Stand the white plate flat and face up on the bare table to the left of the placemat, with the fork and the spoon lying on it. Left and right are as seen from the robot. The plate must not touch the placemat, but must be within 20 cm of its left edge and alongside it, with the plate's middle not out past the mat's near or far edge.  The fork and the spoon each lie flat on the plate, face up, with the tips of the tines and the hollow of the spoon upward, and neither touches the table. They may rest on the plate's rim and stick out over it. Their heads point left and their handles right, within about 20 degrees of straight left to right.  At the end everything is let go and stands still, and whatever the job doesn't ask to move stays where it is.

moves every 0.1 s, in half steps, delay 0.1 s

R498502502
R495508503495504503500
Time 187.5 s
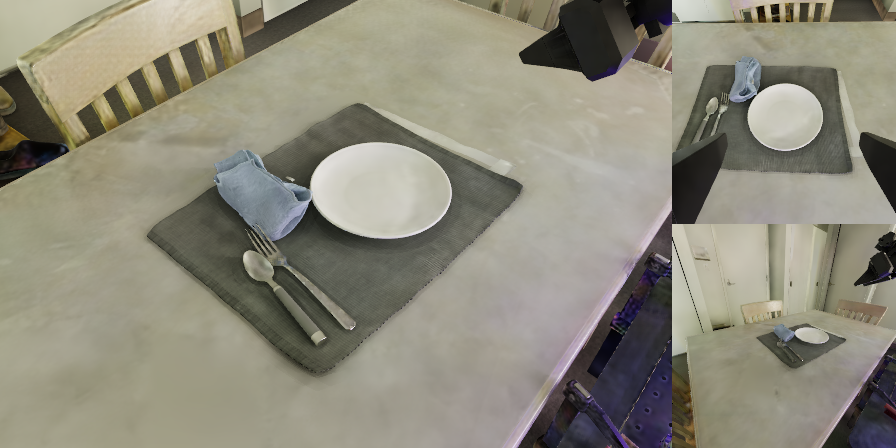C545 R549567376442565549566501575087

R491516509491510507500
R486528514486516510500
R479538515482518513500
R477544517477522515500
R476550521475526518500
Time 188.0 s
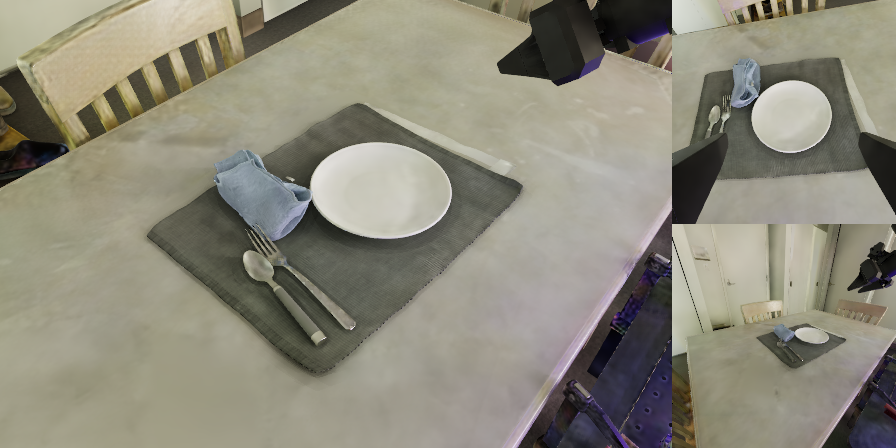C545 R546573378443567548573514567086

R475556520473530520500
R475564520470532522500
R477570519468534521500
R479574517466536521500
R482574513466536523500
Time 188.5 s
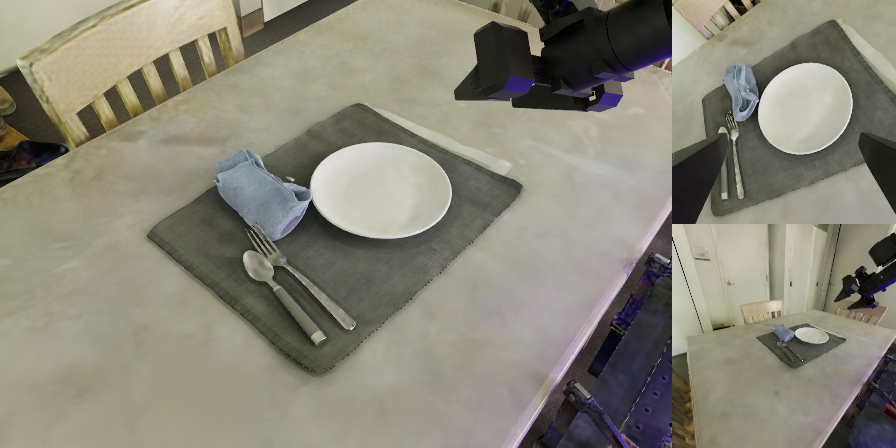C545 R540589383445569546583541538086

R486576512466538523500
R489576508468538523500
R491574507468538521500
R493572503468536521500
R498568500471536520500
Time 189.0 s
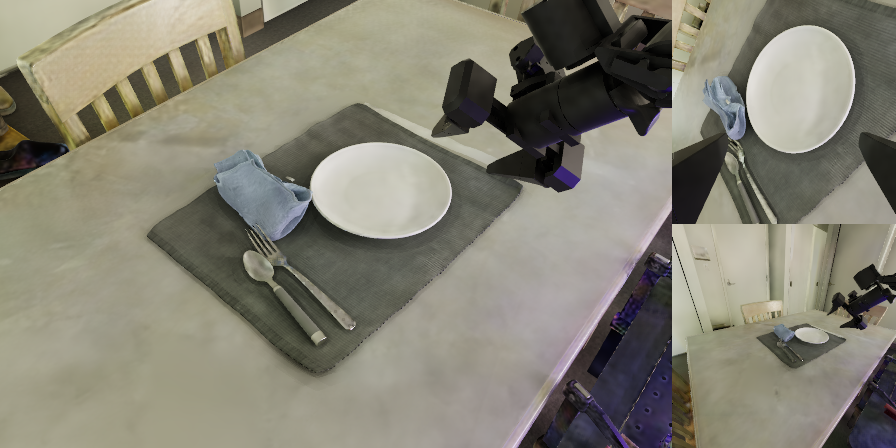C545 R537609385447572544579561495086

R500564498473534518500
R501556496475530518500
R503550496477526517500
R505542497482524513500
R505532497486520510500
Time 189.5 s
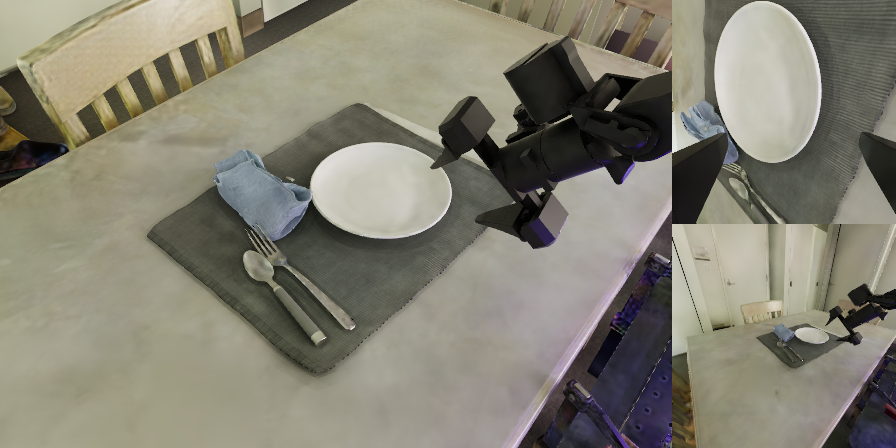C545 R537623384448574543564567462086

R503522496489514508500
R500514498493508505500
R500506500
hold
hold
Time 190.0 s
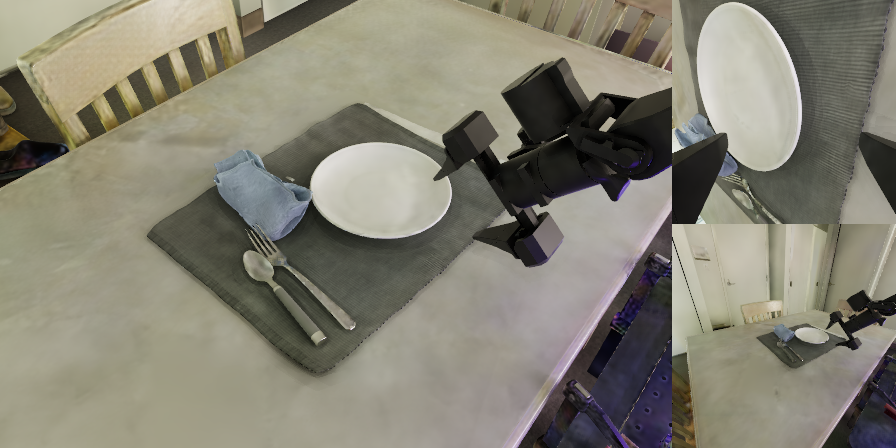C545 R538628383449575543557567452086

hold
hold
R495508505500500500460
R490518511500500498460
R488522514500500500460
R490516511500500500470
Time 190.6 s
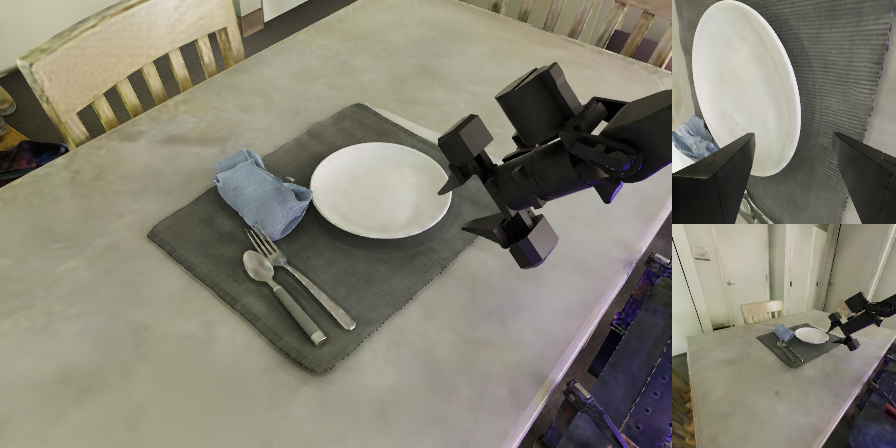C545 R537630384449575543557566451040

R491514509500500500492
R488514510
R486516512
R484516512
R486518510
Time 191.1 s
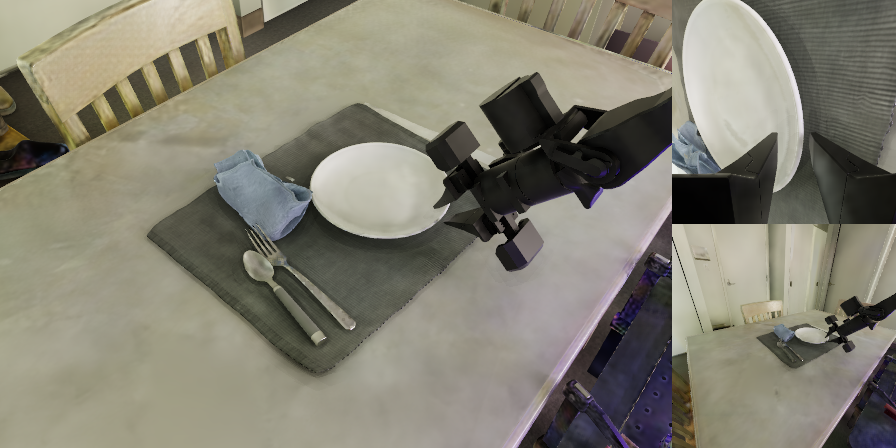C545 R534635387450575543557566451021

R486518512
R486514512
R488512510
R491508509
R491506507
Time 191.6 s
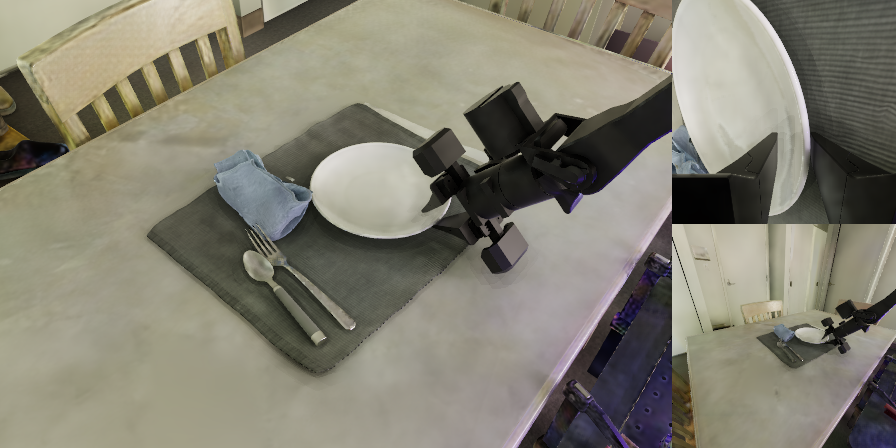C545 R531639390450575543557566451021

R495502505
hold
R500500502500500500480
R498498500500500500480
R498498500502500500491
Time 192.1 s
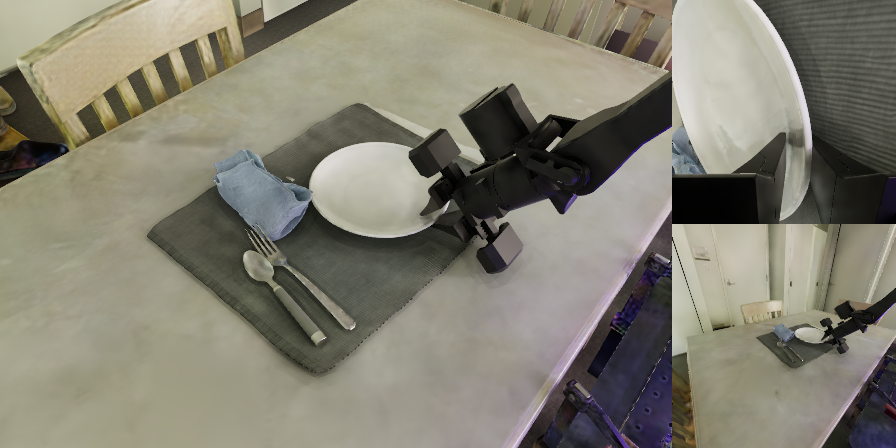C545 R530639390449575543557566451010

R500502500500500500492
R502502500500500500492
hold
R500488500509500509492
R502476500515500519492
